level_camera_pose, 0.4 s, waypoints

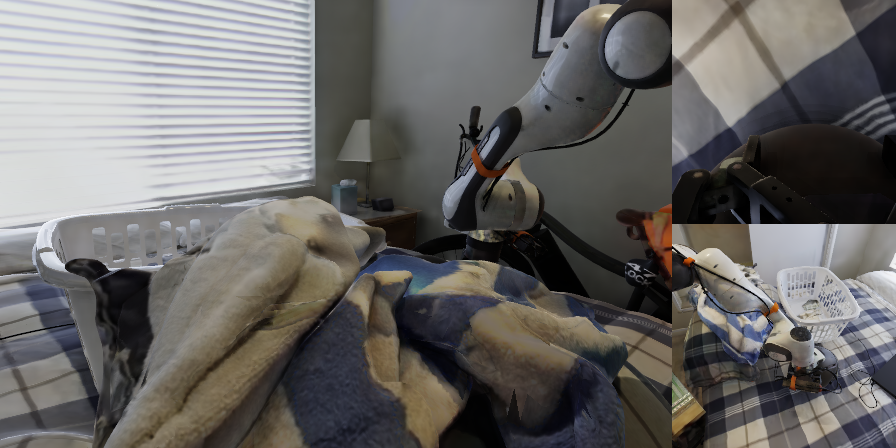R 322 430 941, -4 99 13, 12 13 -98, 89. Camera 484, 0 25 97, 100 -1 0
R581608485496599513512513402089

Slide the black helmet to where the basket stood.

R580608485498599514511514402089
